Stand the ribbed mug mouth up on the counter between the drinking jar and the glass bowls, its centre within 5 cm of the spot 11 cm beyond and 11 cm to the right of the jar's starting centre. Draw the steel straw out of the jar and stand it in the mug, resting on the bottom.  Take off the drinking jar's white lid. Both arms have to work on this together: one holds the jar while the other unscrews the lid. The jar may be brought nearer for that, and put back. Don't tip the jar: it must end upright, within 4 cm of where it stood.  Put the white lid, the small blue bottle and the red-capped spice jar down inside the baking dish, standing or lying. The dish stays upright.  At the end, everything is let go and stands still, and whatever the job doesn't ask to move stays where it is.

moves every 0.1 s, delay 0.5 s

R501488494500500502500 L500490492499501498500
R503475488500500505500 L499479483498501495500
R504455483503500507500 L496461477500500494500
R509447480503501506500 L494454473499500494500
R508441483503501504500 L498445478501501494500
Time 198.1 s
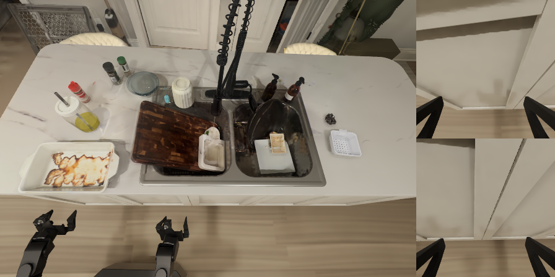C564 R468738261510557582599487497099e471711144 L334734268493552585599513500099e325711150

R507437487504500503500 L498440484502501496500
R503435493504500501500 L500439491503500498500
R503434497504501499500 L502439497503500500500
R500429504506500499500 L504435503504500500500
R498427505506500499500 L504434504505500500500
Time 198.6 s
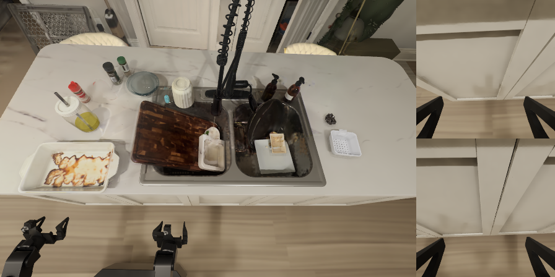C564 R467719253502560580600500497099e471711141 L335716257502559581600502497099e323710147

R498431504505500499500 L505437502505500500500
R497432504506500498500 L506439502504500499500
R497434503505500498500 L506440502503500500500
R495435502505500498500 L507439502504501500500e469474546
R497442502505500498500e599436546 L506448501504501500500e411439542
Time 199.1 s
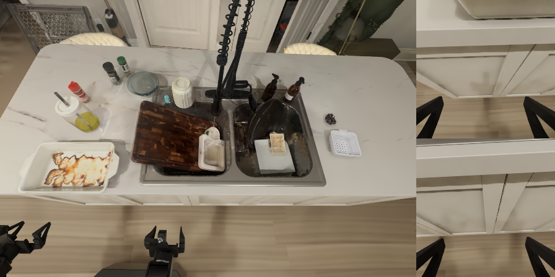C564 R465695251501561579600502497099e473710149 L336692255502560580600501497099e321709154

R499451501504498494500e628400545 L503457500503502504500
R504474498502498490500 L499478499501502509500
R500487499502497492500 L507492499501503503500e482477510
R492504498 L509507497e497497501
R495504498 L504504498
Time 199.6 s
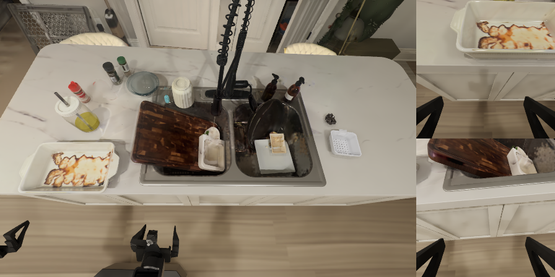C564 R461667252498559581599509496099e482701167 L339665256505558582600493499099e313700172

R496503498
R496503498
R496503499
R498502499
hold
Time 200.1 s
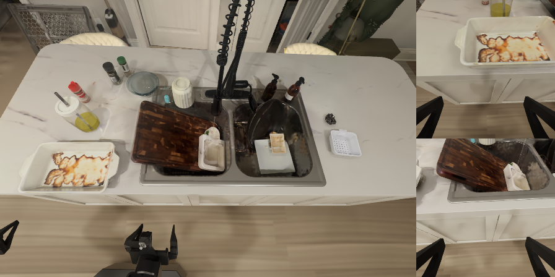C564 R464659252503557582600500497099e508680175 L339659256502557582600501497099e291681181

hold
R500494500e500494500 L500494500e500493500
R500487500e500487500 L500487500e500486500
R500480500e500480500 L500480500e500480500
R500474500e500474500 L500474500e500474500
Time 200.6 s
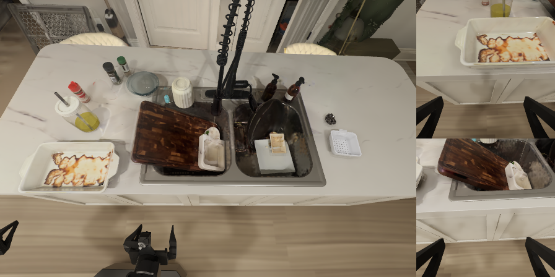C564 R463660252502558582600501497099e508680176 L339659255502557582600500497099e291681181

R500469500e500469500 L500469500e500469500
R500465500e500466500 L500466500e500465500
R501460501e500462500 L500462500e501462500
R506453502502501497500e498461497 L499458501e503462498
R507452502502501497500e492467493 L499458501e510468494
R505454501502500497500e484476487 L501460501e517475490
R505455501e477486483 L501460500e522480487
R505456501e473490479 L500459500e527485484
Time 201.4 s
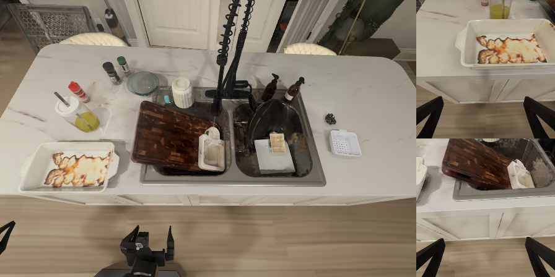C564 R461657251500559581600503498099e509674177 L339655255503558582600499497099e289674182

R506455501e471493476 L501460500e532492480
R507455501e467498473 L501460501e536497478
R506462501e464510470 L501467501e539509475
R506469501e461521468 L500474500e542520472
R506467501e460519467 L500473500e543519471
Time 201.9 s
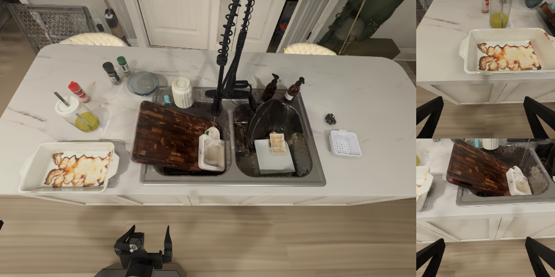C564 R461647251501559581600502498099e515658181 L339645255503557582600500497099e282659186

R506470501e461521468 L502474500e543518473
R505465501e460516469 L502467501e543513474
R505468501e460519469 L502471501e543516474
R505464501e460515469 L502467501e543513473
R505467501e460518469 L501471501e543517472
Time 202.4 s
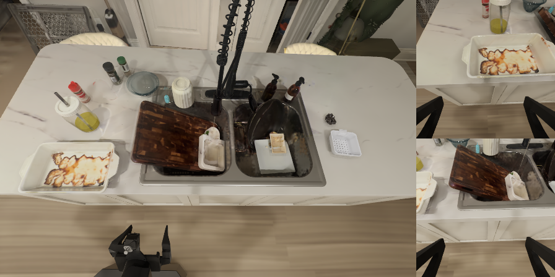C564 R461641251501558581600501498099e518649183 L338640255502557582600501497099e280650188

R505470501e460522468 L500474501e543521472
R506466501e460519468 L500471500e543518471
R506469501e460520468 L501474500e543518473
R504465501e460516469 L502468501e542512474
R505468501e460519469 L501471501e542516473
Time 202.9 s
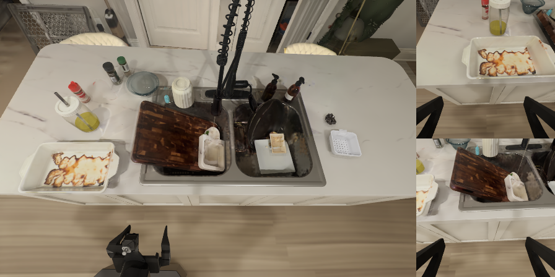C564 R461638251501558581600501498099e518645183 L339636255502557582600500497099e280646188

R504470501e460522469 L501474501e542520473
R506473501e460526468 L500478501e542523472
R504477501e460527470 L501481501e542524474
R502478502e461525473 L501481501e540520476
R503478503e464521475 L501481501e536516479
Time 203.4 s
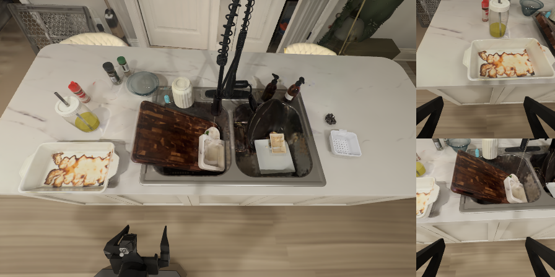C564 R461633251501558581600500498099e517643182 L339632255502557582600501496099e281644187

R504480502e466519475 L500482502e534514479
R503484502e468517477 L499485501e531511480
R503483502e472513480 L498484501e527507482
R503483501e474510482 L499484500e523503484
R502485500e477507484 L499483501e519498487
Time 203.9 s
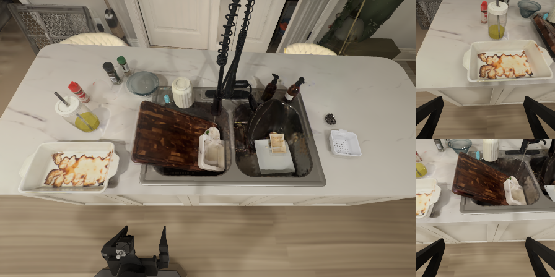C564 R461631251501557582600500499099e515644181 L339630255503556583600501496099e283646186

R501484500e481502487 L499484500e515495489
R501484500e487495491 L499484500e510490492
R502482500e492490493 L498482500e505486495
R502484500e494490494 L499482500e505487496
R500486500e495490496 L500486500e505490497
